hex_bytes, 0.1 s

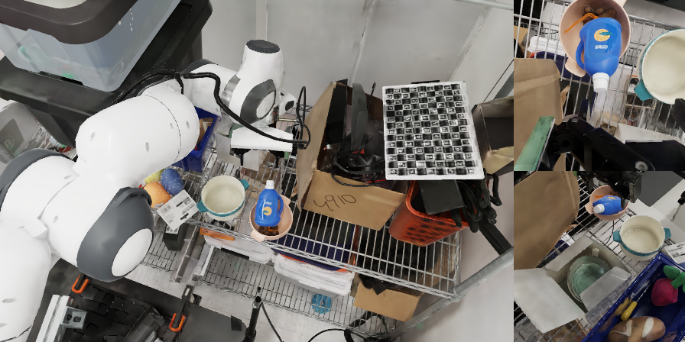R 12 864 581, -1 98 -17, -100 0 8, 86. Camera 1038, 1 84 54, 100 -1 0

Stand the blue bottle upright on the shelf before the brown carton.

7ED79B8C980080080070C
